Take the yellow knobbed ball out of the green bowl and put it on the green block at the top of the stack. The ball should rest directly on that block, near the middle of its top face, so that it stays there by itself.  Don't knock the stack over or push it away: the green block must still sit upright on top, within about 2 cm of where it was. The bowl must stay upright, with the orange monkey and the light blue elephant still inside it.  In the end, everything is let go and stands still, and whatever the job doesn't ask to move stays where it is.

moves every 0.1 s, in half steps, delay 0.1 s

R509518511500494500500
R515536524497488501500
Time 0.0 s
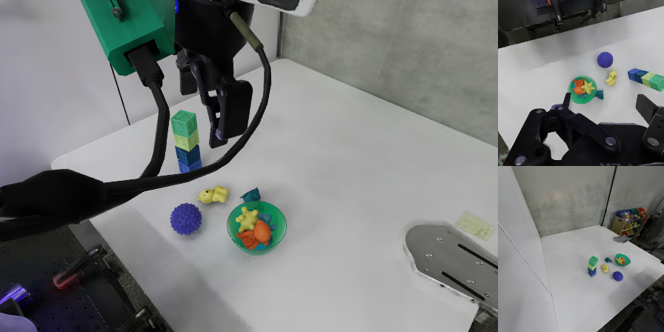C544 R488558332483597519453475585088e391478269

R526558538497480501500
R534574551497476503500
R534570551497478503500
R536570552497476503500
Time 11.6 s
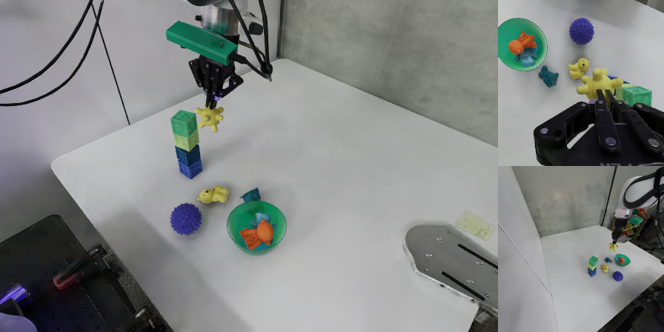C544 R479599408482598495414486549008e424489322

R460490552497516484493
R455490561495516484493
R465494550496512486493
R465496556497514484493
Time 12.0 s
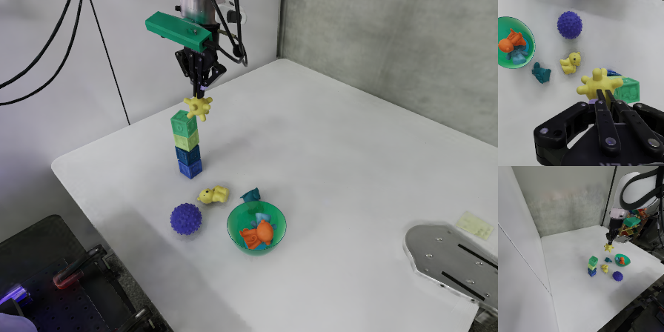C544 R471598416487599496416491554008e420488324

R465498562497516482493
R463500570497516482493
R469502563499514485493
R476508562498512487493
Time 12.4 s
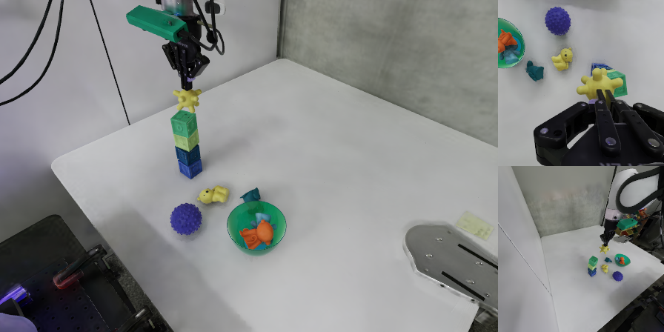C544 R462597425493600497420496560008e417488325

R487512554498512487493
R492514550497510489493
R493514546497508489493
R495512542497508491493
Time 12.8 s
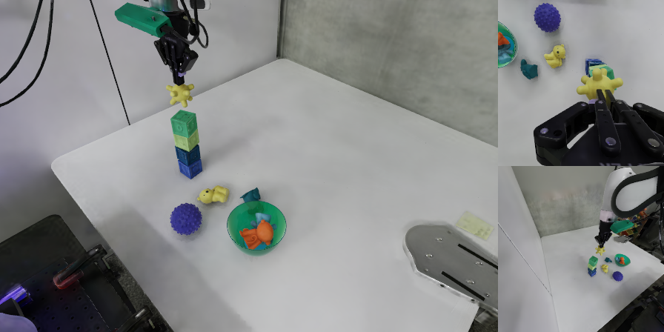C544 R458597430496600498422498563008e415489328

R498512539497508491493
R501510536499506491493
R502510534499506491493
R502510532499506491493
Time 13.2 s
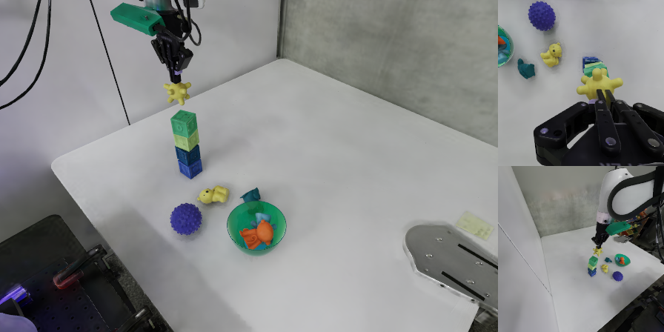C544 R455598433498600498424500565008e414491330

R502510532498506493493
R503508528498504493493
R507508523498502493493
R510508520498502493493
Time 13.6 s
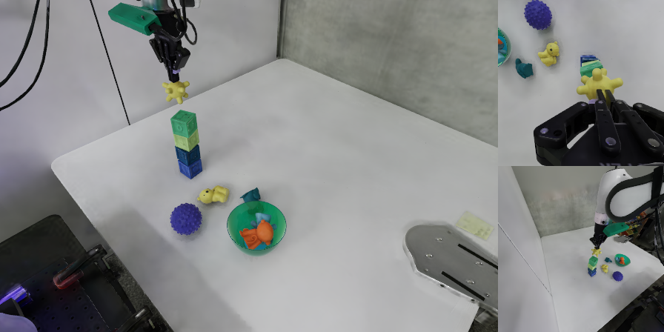C544 R454598435499600498425501566008e414491331

R511506518497502495493
R512506516497502495493
R512506516497502495493
R510508514
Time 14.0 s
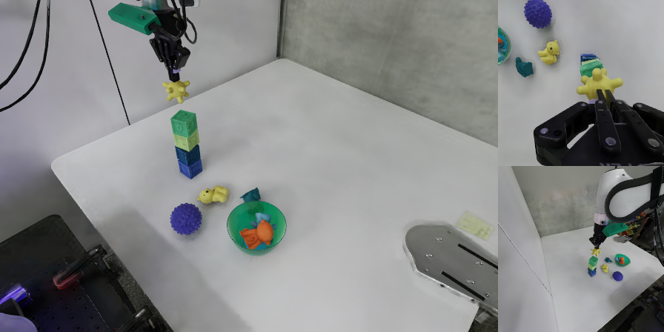C544 R454598436500600498425502566008e414492331

R507506511
R505504504
hold
R502496494
